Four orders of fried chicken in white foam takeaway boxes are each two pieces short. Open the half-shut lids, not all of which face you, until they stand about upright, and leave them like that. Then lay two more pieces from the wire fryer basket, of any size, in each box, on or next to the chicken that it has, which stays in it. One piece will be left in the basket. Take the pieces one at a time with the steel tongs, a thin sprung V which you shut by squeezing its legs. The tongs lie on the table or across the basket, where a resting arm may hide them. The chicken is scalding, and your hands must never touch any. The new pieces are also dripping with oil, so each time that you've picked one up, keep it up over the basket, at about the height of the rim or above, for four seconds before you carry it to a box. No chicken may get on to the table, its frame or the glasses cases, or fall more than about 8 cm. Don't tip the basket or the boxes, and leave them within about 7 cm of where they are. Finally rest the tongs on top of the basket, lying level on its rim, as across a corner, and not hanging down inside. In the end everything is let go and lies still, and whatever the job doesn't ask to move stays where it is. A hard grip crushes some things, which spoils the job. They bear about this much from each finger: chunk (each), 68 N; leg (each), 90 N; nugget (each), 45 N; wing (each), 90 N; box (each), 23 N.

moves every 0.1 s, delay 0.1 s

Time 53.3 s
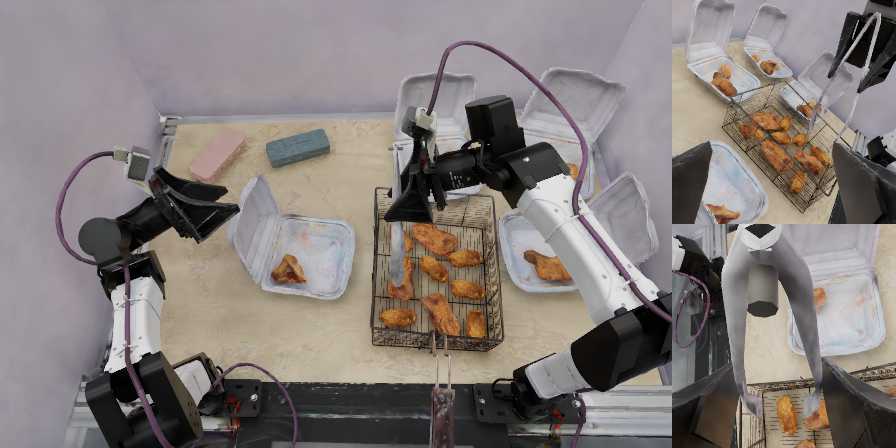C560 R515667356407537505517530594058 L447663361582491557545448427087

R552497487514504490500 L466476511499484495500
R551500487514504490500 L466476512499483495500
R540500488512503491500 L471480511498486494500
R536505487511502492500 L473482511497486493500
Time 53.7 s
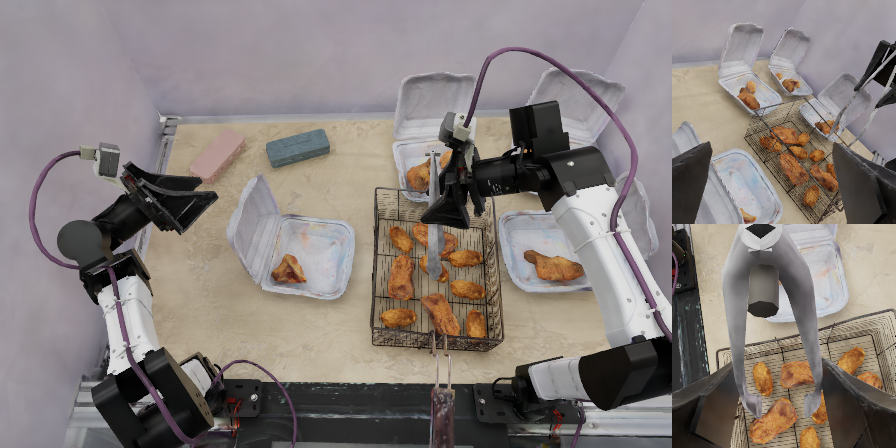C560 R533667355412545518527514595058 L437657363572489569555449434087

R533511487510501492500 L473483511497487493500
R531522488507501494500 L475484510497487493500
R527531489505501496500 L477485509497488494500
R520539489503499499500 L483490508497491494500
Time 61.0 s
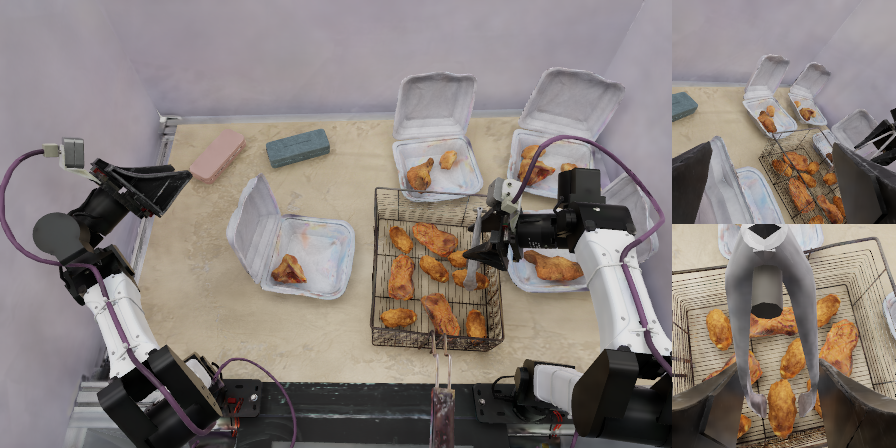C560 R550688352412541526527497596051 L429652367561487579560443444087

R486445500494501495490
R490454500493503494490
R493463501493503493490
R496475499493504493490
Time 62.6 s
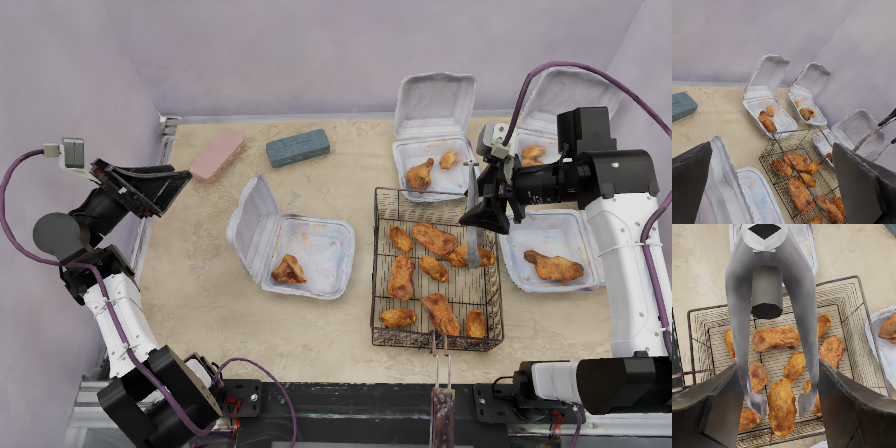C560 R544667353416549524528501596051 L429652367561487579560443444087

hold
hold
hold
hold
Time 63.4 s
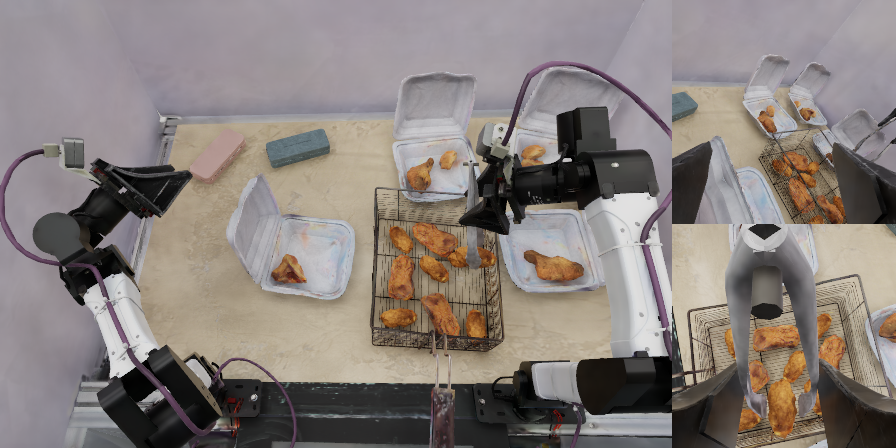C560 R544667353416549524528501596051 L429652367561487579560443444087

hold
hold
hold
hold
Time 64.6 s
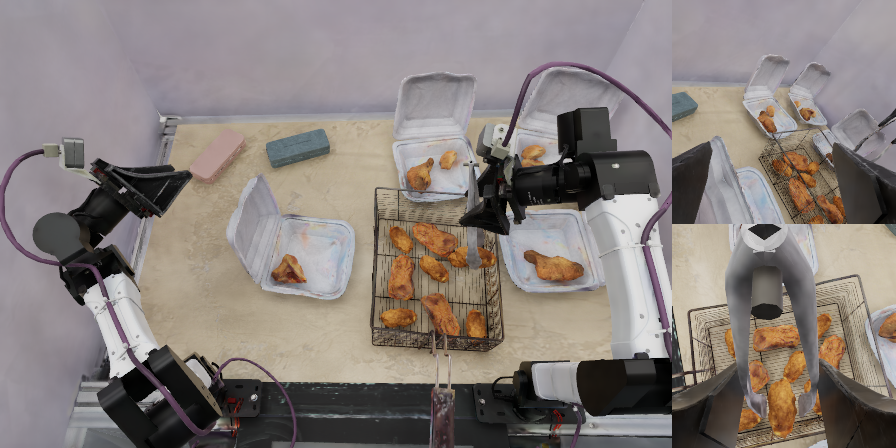C560 R544667353416549524528501596051 L429652367561487579560443444087

hold
hold
hold
hold
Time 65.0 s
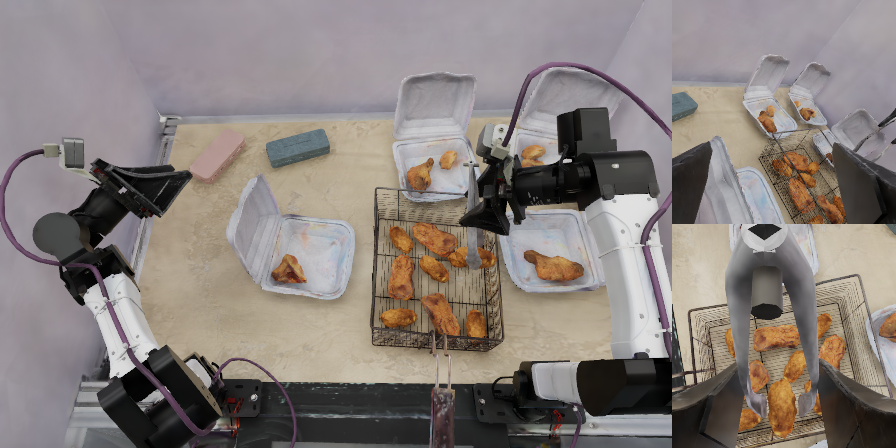C560 R544667353416549524528501596051 L429652367561487579560443444087

hold
hold
hold
hold
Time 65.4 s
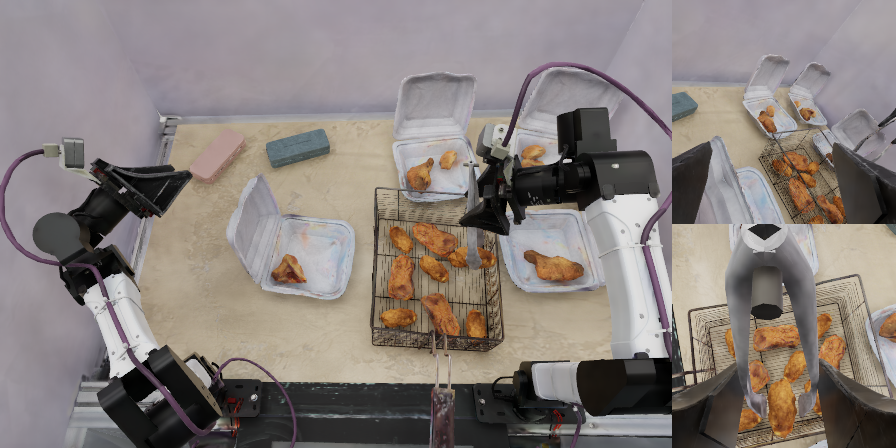C560 R544667353416549524528501596051 L429652367561487579560443444087

hold
hold
hold
hold
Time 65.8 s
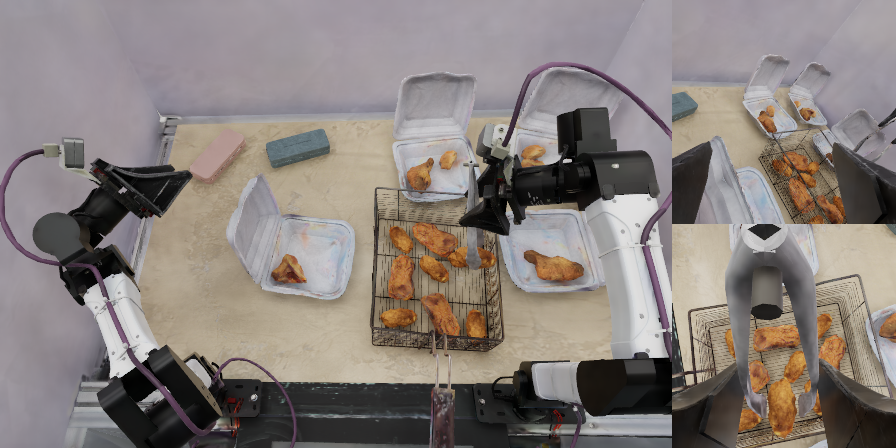C560 R544667353416549524528501596051 L429652367561487579560443444087

hold
hold
hold
hold
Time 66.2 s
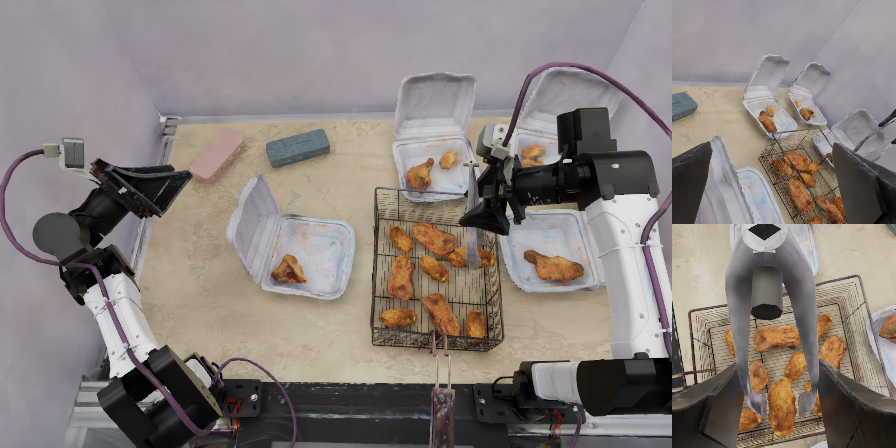C560 R544667353416549524528501596051 L429652367561487579560443444087

hold
hold
hold
hold
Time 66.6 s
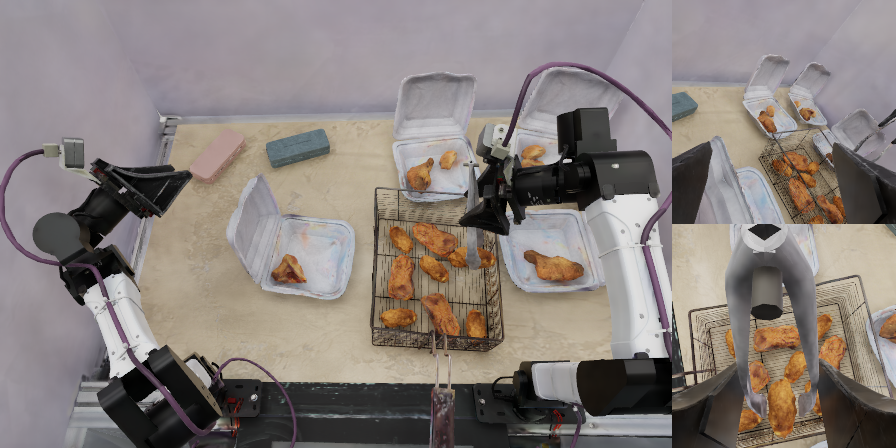C560 R544667353416549524528501596051 L429652367561487579560443444087

R506498506501502500490
R512496511502504500490
R522494521503508500490
R531492530503511499490
R530491530503510499490
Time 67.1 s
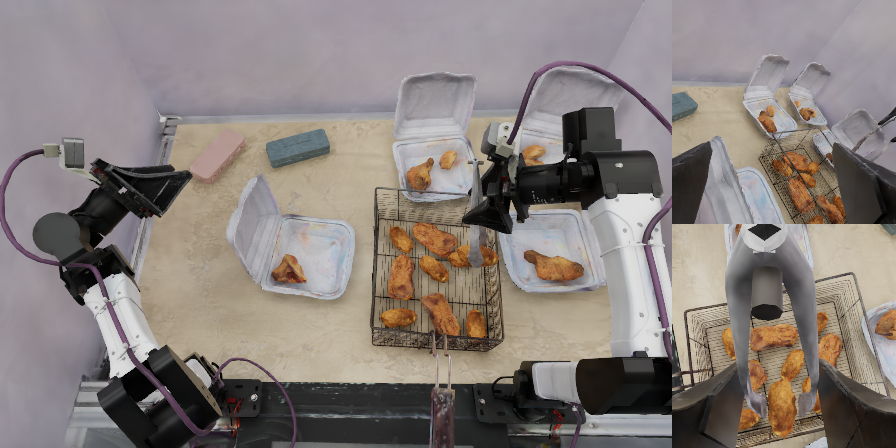C560 R547667355417548527532501595051 L429652367561487579560443444087

R531492532504511499490
R532494530504511499490
R536495533505513499490
R528493528505510499490
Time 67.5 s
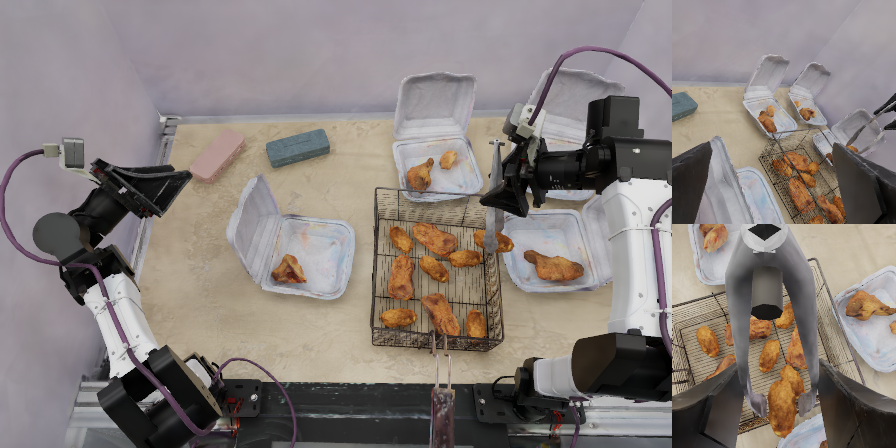C560 R557666364421548539544499590051 L429652367561487579560443444087

R529495530506510499490
R530496532506511500490
R537497538506514500490
R531497531504512500490
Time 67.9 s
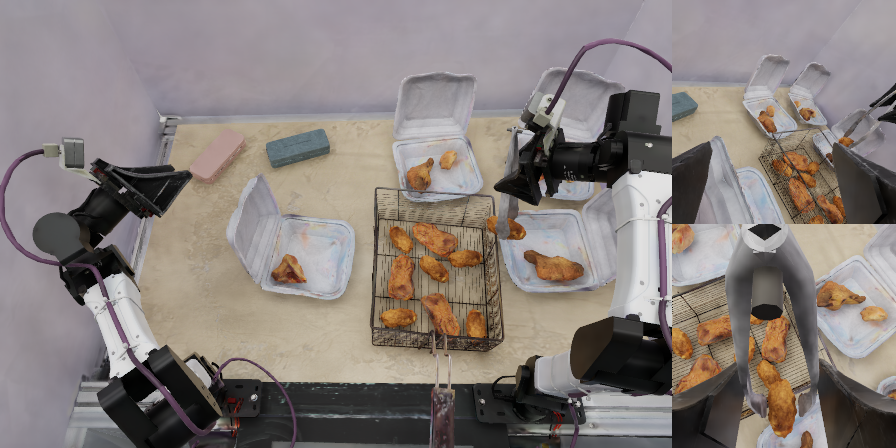C560 R564667371425547546550496586051 L429652367561487579560443444087

R531500532504512500490
R533502532503513500490
R539503537504515499490
R534505531502513499490
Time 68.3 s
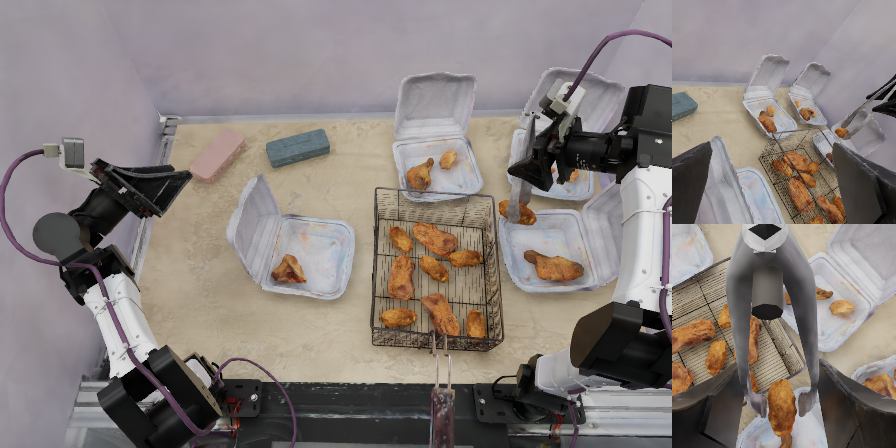C560 R573666380430544557560492580051 L429652367561487579560443444087

R535508532502513499490
R537509533502515499490
R544511538502518499490
R538510531501515498490
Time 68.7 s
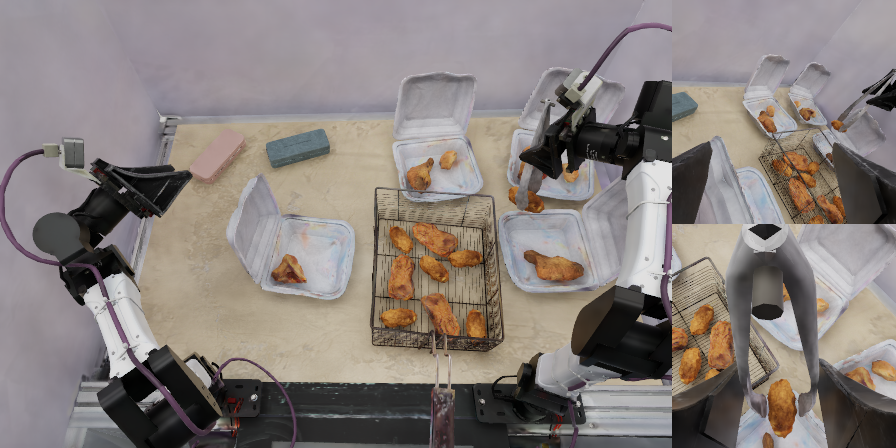C560 R579668386434541563566491575051 L429652367561487579560443444087

R540510533502516498490
R542510534502517498490
R547511538503519498490
R542510532502517497490
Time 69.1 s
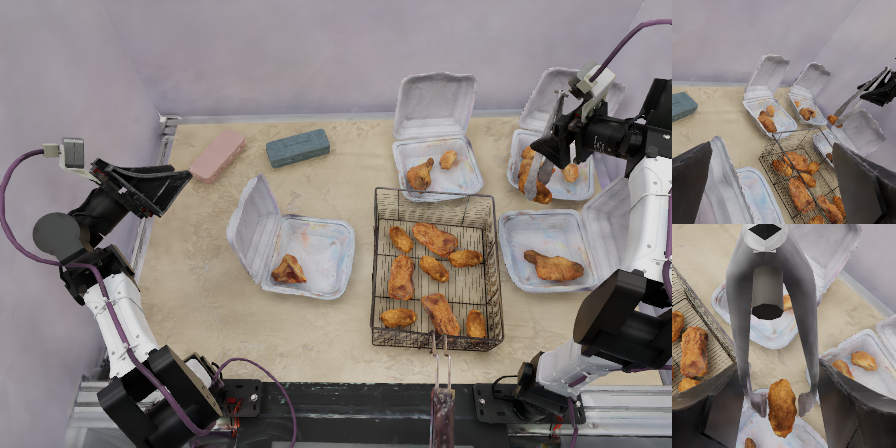C560 R588670395442539571574490566051 L429652367561487579560443444087

R543511532502517497490
R544510533503518497490
R549510538504520498490
R543509531503517498490
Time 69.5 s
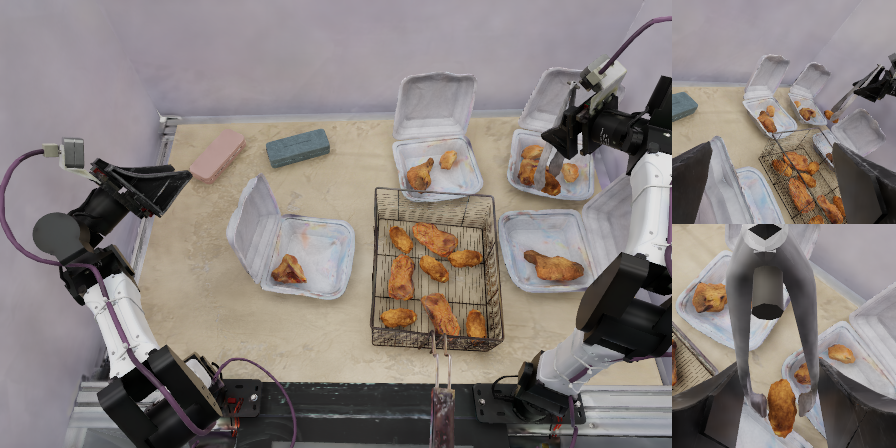C560 R596673403449538578581489558051 L429652367561487579560443444087

R544511532503518498490
R546512532504519498490
R546511532505519497490
R548517533504520497490
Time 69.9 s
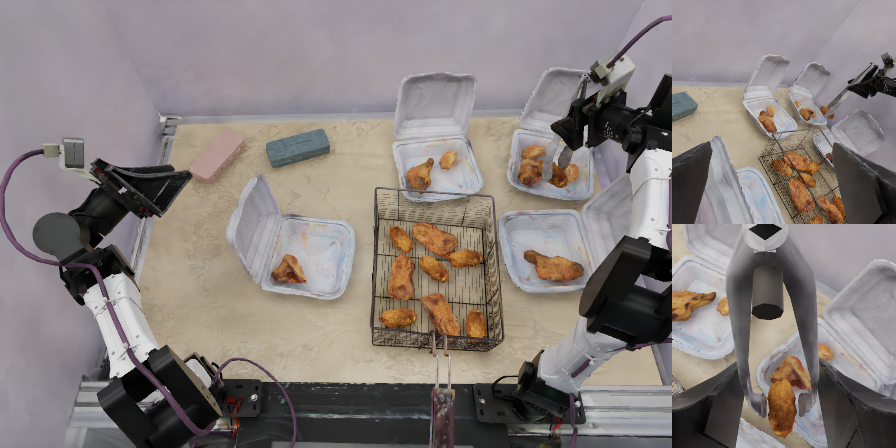C560 R602677409456536582586489551051 L429652367561487579560443444087

R548519532504521497490
R542523527505519497490
R537528521504517497490
R530529515504513497490
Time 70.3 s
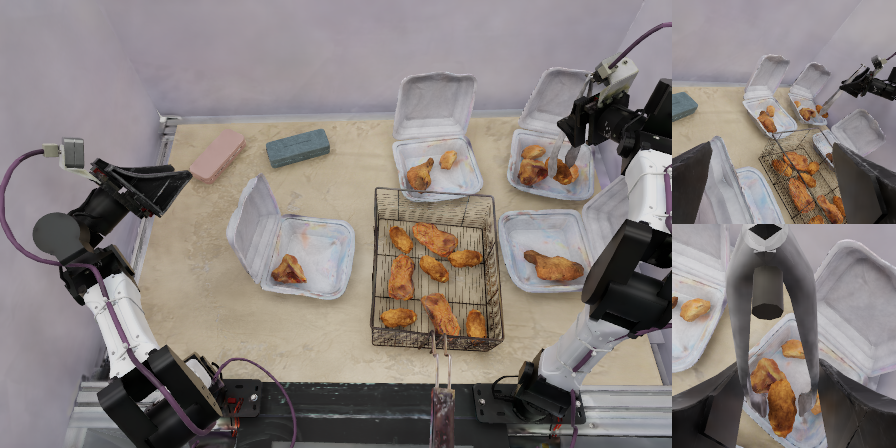C560 R610686416467536587591488540051 L429652367561487579560443444087

R527527512504511497490
R524521510504509497490
R521523507502509498490
R520520505500509500490
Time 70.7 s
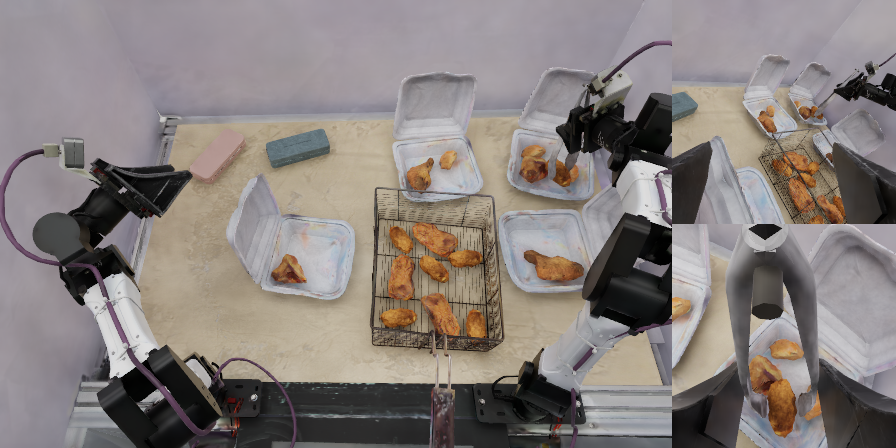C560 R612691419469532590591483537051 L429652367561487579560443444087

R518518503498509500490
R517515502497508501514
R517513501496508501511
R516513501496508501510
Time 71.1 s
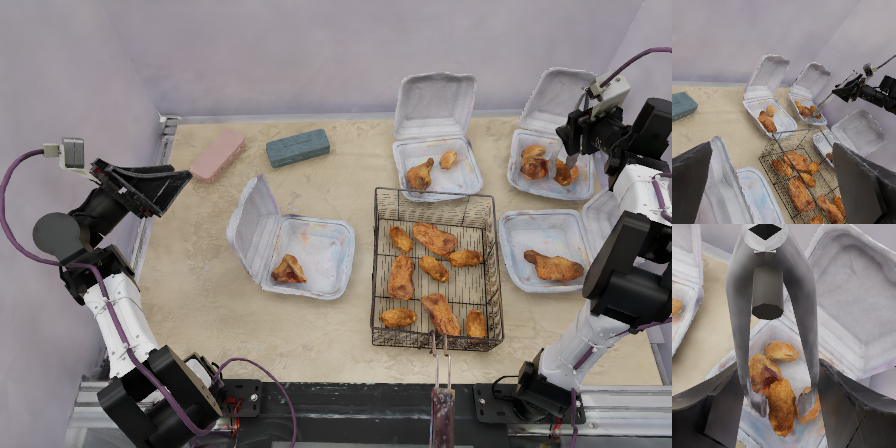C560 R613693419470531590592483536064 L429652367561487579560443444087

R516510501497508501500
R515508501498507500500
R512504500499505500500
R508490500500503499500
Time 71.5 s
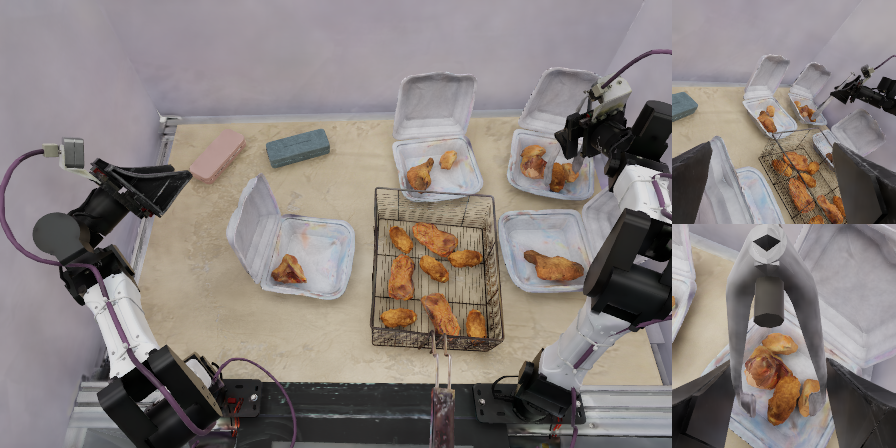C560 R615696419474533591593485532064 L429652367561487579560443444087

R503478501
R498463500
R496446501502499499500
R485438495504495500500
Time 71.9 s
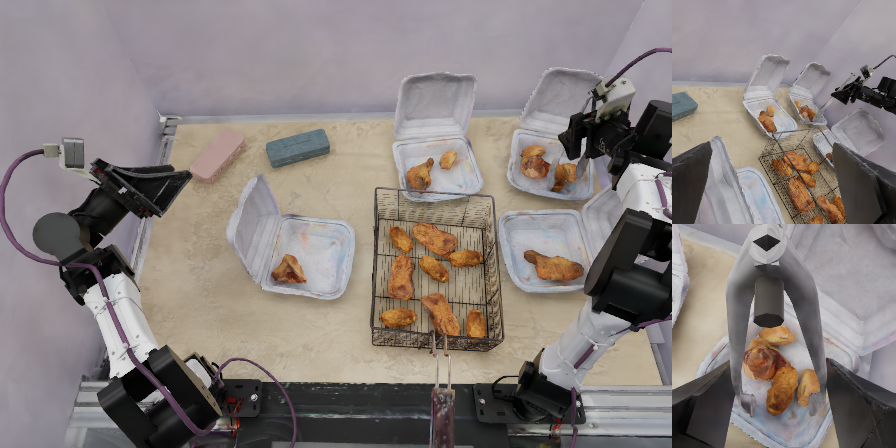C560 R617695419476536590595487530064 L429652367561487579560443444087

R473437487504492501500
R460446478503489502500
R451447474504486502500
R447446474505484502500
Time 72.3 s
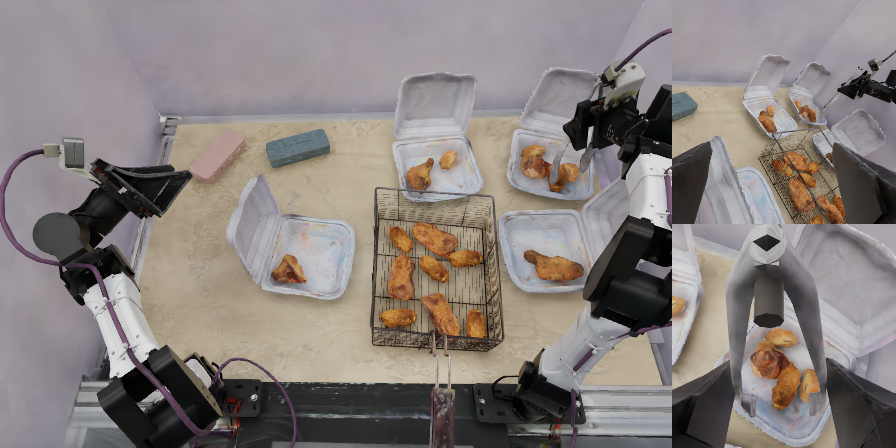C560 R614685415474538589594490532064 L429652367561487579560443444087

R454454481506486501500
R453462479505486502500
R452467478504486502500
R447468473503485503500
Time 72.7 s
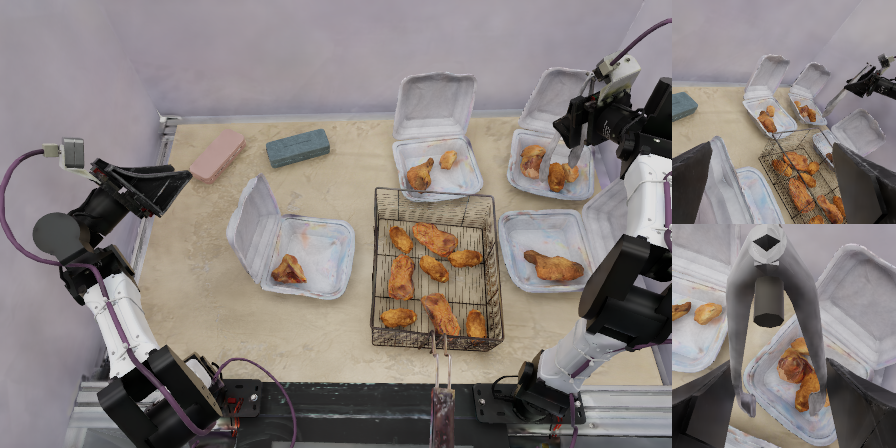C560 R604677411466535587591491540064 L429652367561487579560443444087

R453472476503486502500
R452474474503486503500
R452477473503486503500
R447479470502485504500
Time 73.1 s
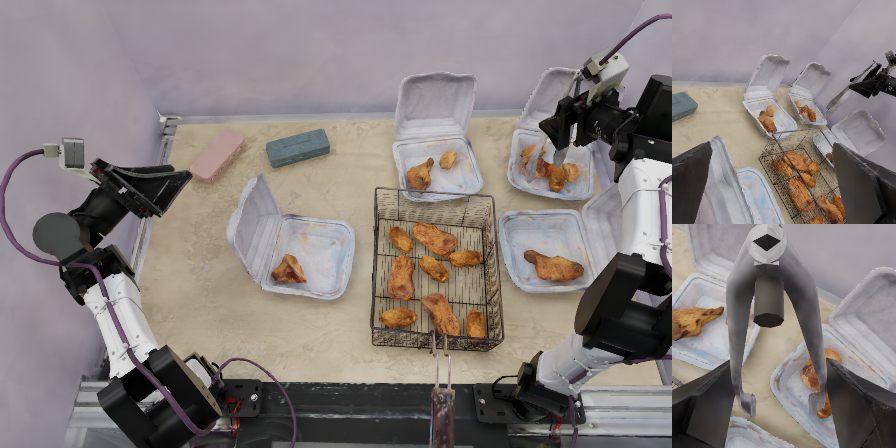C560 R594672406458534584588492547064 L429652367561487579560443444087

R455479475502487503500
R454477474503486503500
R453479472503486504500
R448482469502485504500
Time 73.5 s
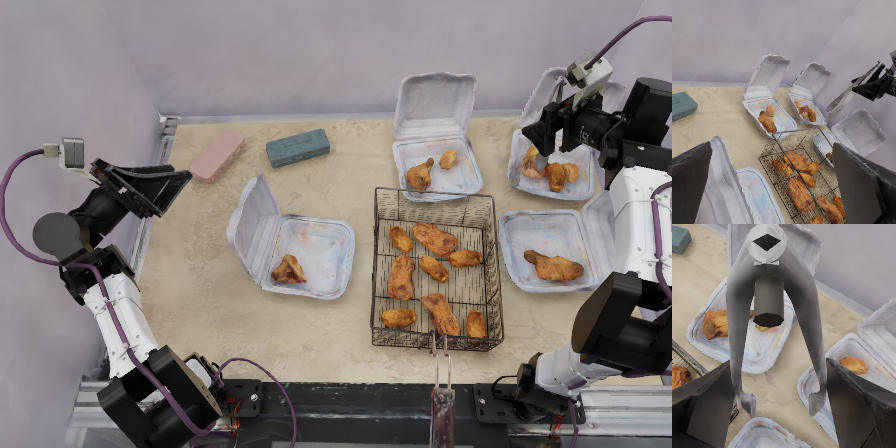C560 R584669401450533580584494554064 L429652367561487579560443444087

R455483473502487504500
R455482473503487504500
R455484472502487504500
R451486470502486504500
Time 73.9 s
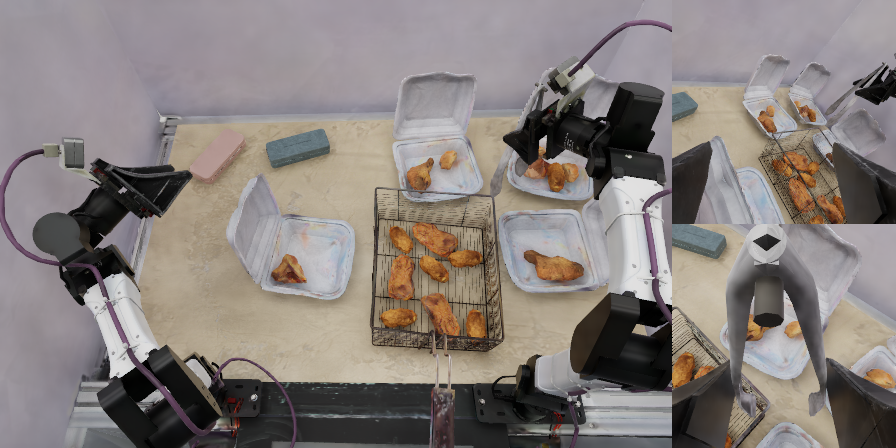C560 R573668395443532576579497561064 L429652367561487579560443444087

R446484468503485504500
R446485466503485505500
R461486474503488504500
R464488477504489504500
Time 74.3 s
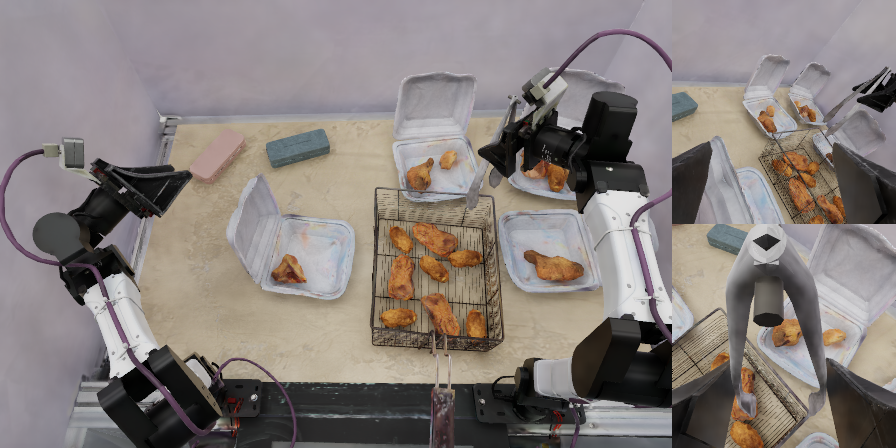C560 R561668388435531569573500569064 L429652367561487579560443444087

R466490480505489504500
R462497478505488504500
R460499477505486504500
R469503483507489503500
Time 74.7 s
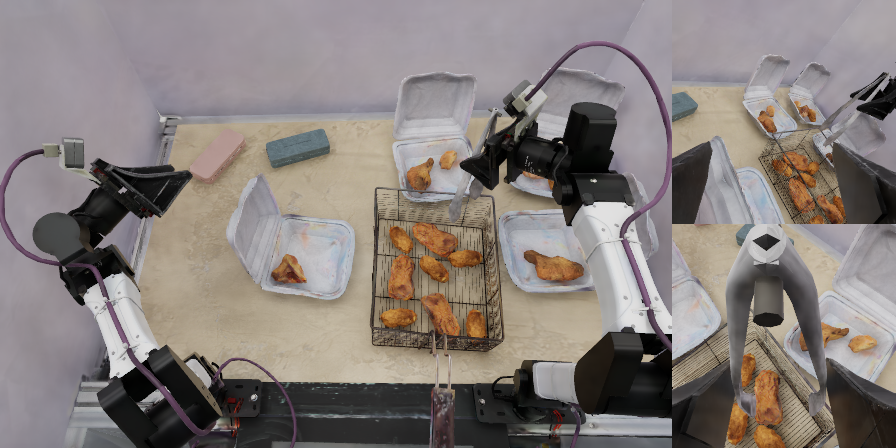C560 R551671383428530563567504574064 L429652367561487579560443444087

R478507489508492503500
R484515493508494503500
R487516495509495503500
R488508497510495503500
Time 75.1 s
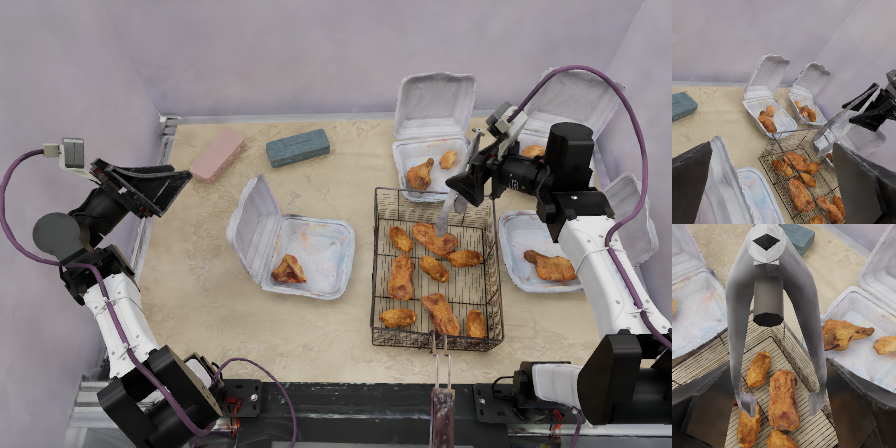C560 R547682381426530560565507576064 L429652367561487579560443444087

R489502498511495503500
R490496499512495503500
R490496498511495503500
R490496497510495502500
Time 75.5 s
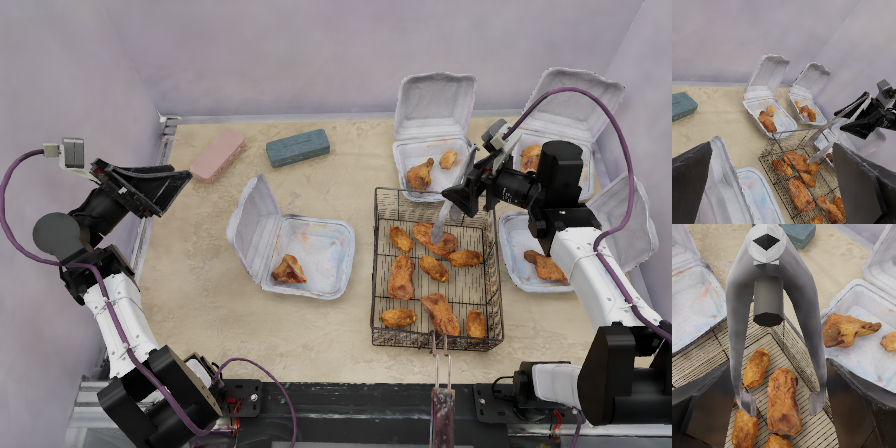C560 R547688381426527561565506576064 L429652367561487579560443444087

R490494497509495502500
R490492497508495502500
R490493497507495501500
R490494497507494501500
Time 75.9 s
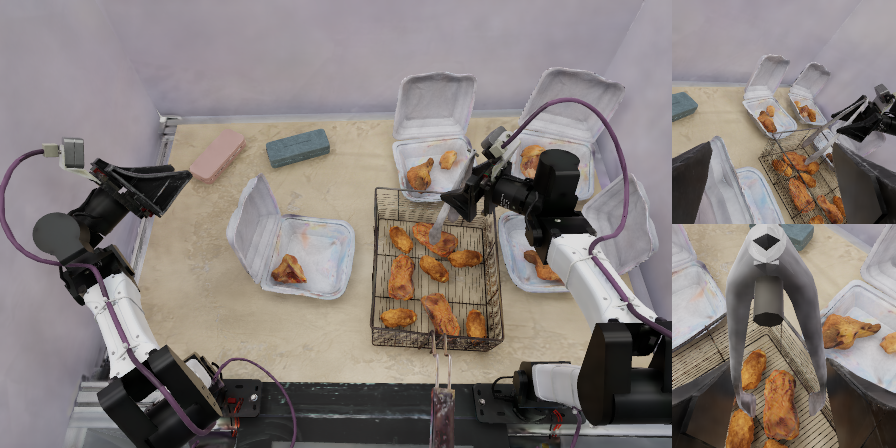C560 R547690381426525562565504576064 L429652367561487579560443444087

R490497497506494501500
R490499496505494501500
R490498496505495501500
R490496496504495501500
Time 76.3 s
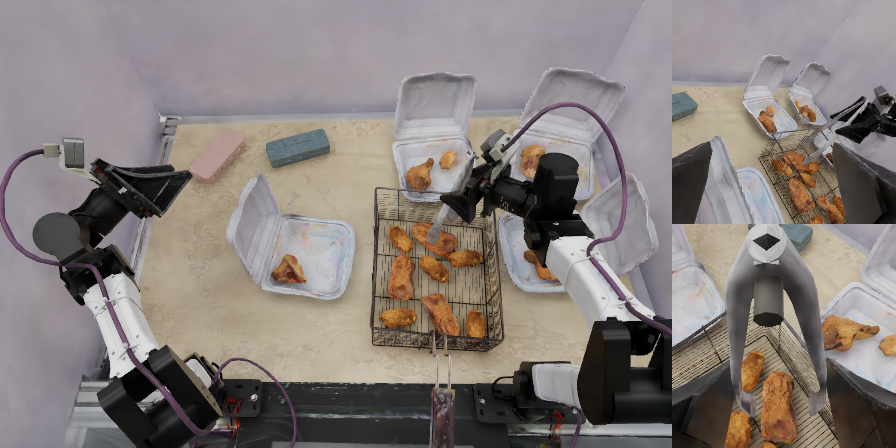C560 R547692381426524563565503576064 L429652367561487579560443444087

R490493497505495501500
R490492497504495501500
R490492497504495501500
R490494496504495501500
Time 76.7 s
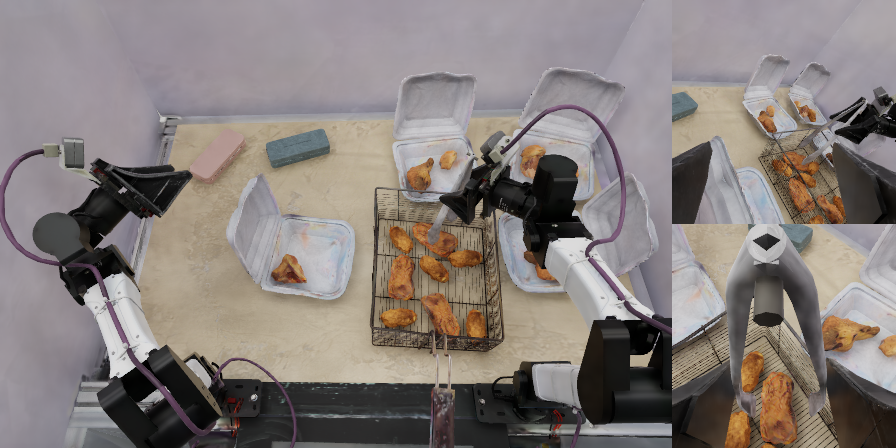C560 R547692381425523563565502576064 L429652367561487579560443444087

R492494497503495501500
R495496497502496501500
R498497499
hold
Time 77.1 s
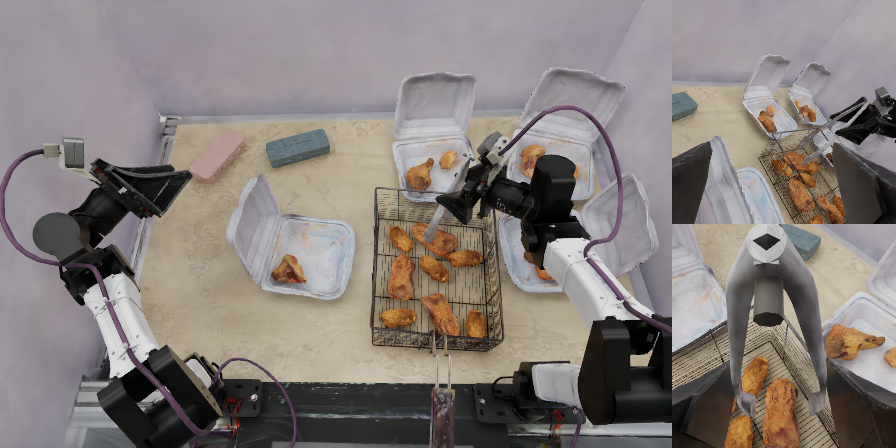C560 R544690380423520560561501579064 L429652367561487579560443444087

hold
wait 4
R501505501500502500500
R502512500
R501517500
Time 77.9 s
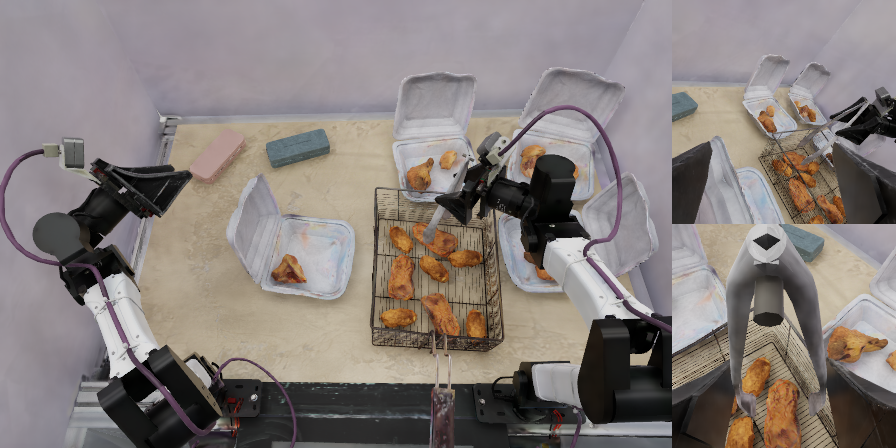C560 R544690380422520559561501579064 L429652367561487579560443444087

R501522500
R501520501
R501515502
R501512502
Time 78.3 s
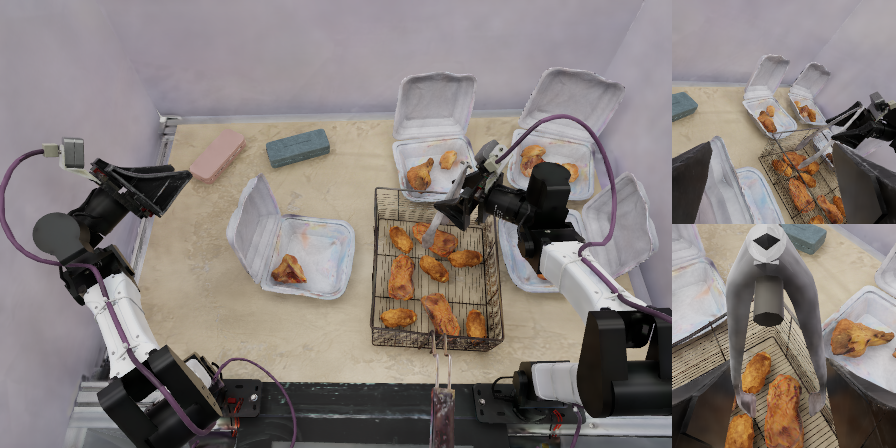C560 R544696380422521559561502579064 L429652367561487579560443444087

R501511502
R500512501
R500511501
R500510501
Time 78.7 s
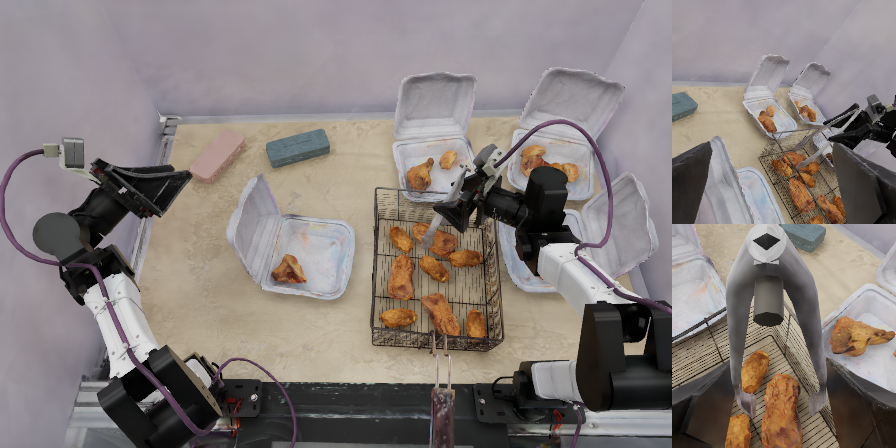C560 R544699380422520559561502579064 L429652367561487579560443444087

R500508501
R501507500
R501506500
R501506500
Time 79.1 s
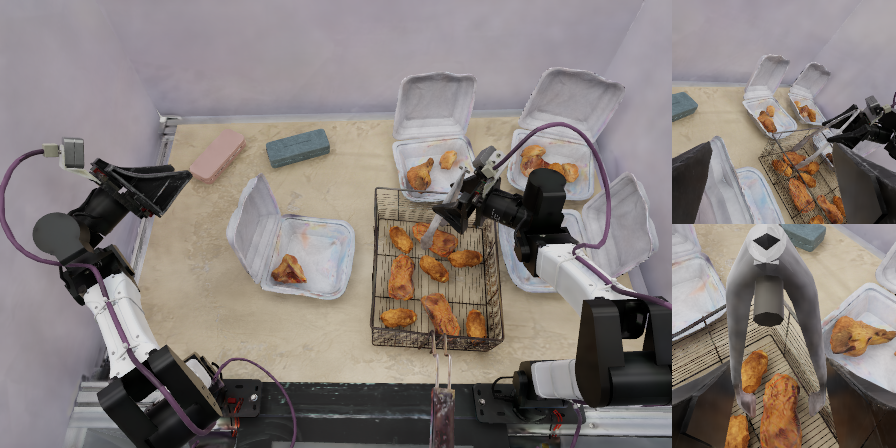C560 R544699380422520559561501579064 L429652367561487579560443444087

R501506500
R501506500499503499500
R500505499
R500503500
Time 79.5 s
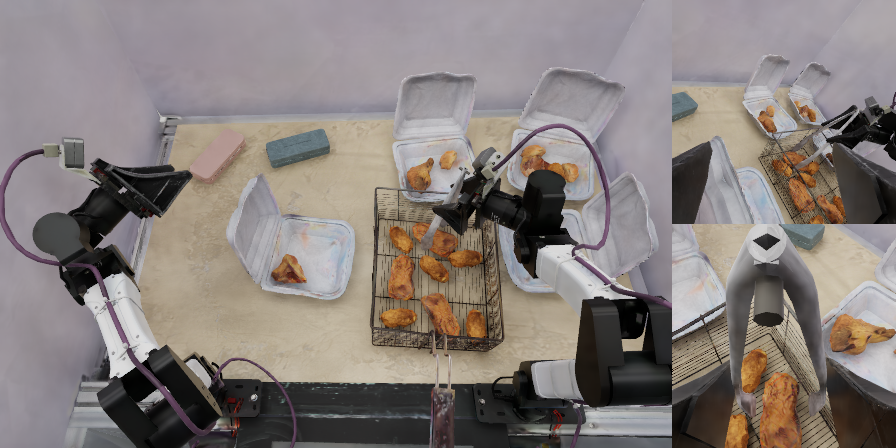C560 R544701380423520560562501579064 L429652367561487579560443444087

hold
hold
hold
hold
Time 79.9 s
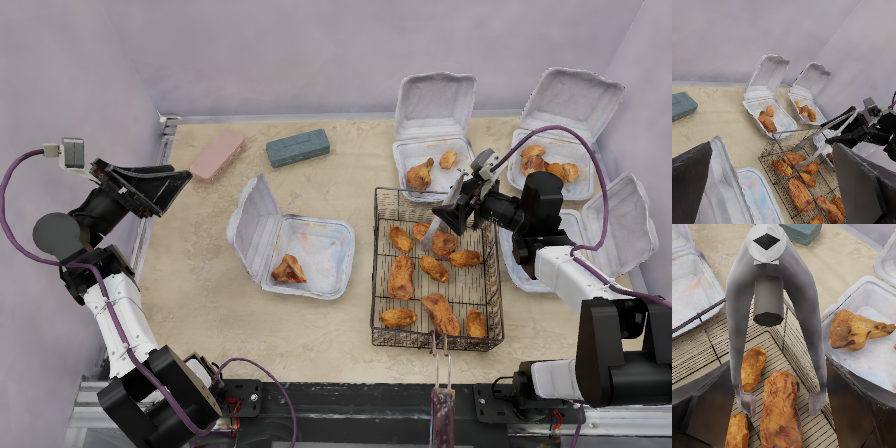C560 R544701380424521561563501578064 L429652367561487579560443444087

R500498499
R500498499
R500498499
R500498499
R500498499
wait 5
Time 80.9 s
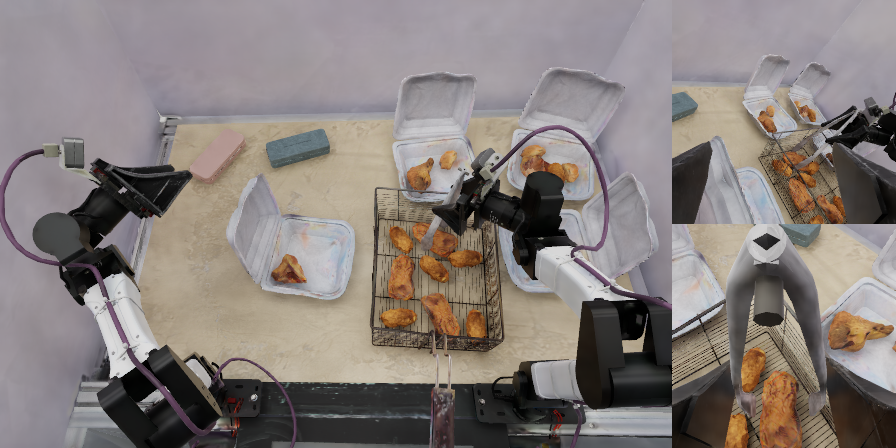C560 R544701380424521561563501578064 L429652367561487579560443444087

hold
R500501499500500500462
R500501499500500500462
R500501499500500500472
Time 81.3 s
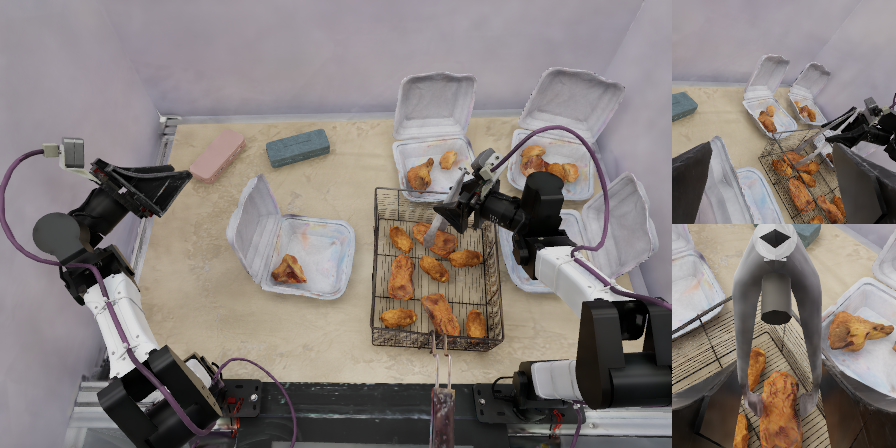C560 R544701380424521561563501578053 L429652367561487579560443444087

R500501500500500500475
R500501500500499500475
R500501500500500500475
R500493499500499500490
R500485498
R501472498499498501490
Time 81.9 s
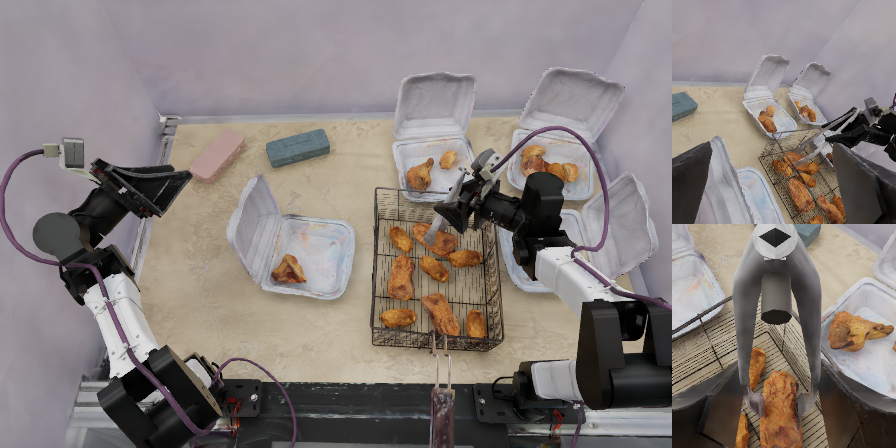C560 R544701380424521561563501578052 L429652367561487579560443444087

R501460497500497501490
R499443500501497501490
R499428502504497501490
R498421503505498500490
